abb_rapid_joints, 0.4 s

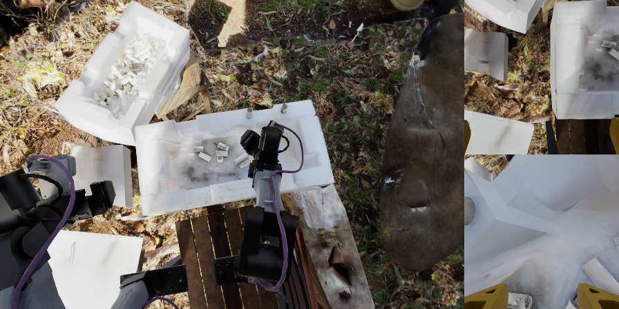R joints -18 103 49 3 -13 31, 411 -246 106, 65 2 -76, -53 -70 -47, 44. L joints 12 77 98 -84 6 11, 275 194 385, 47 0 -88, 0 -100 0, 93. Camera 167 -130 973, 23 -3 -97, -16 -99 0
T_ROB_R: MoveAbsJ [-18.1,103.0,49.1,2.9,-13.0,31.2], vmax, fine, tool0;
T_ROB_R: g_MoveTo 44.2;
T_ROB_L: MoveAbsJ [12.4,77.1,98.4,-83.7,5.7,11.0], vmax, fine, tool0;
T_ROB_L: g_MoveTo 93.0;

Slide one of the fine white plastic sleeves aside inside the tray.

T_ROB_R: MoveAbsJ [-2.0,110.4,68.6,-42.0,-2.1,65.3], vmax, fine, tool0;
T_ROB_R: g_MoveTo 44.9;
